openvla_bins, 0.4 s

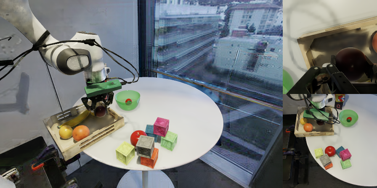R -190 85 682, 0 87 49, -86 25 -44, 48. Camera 510, -1 -88 -48

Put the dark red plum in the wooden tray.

128 149 139 128 127 128 23
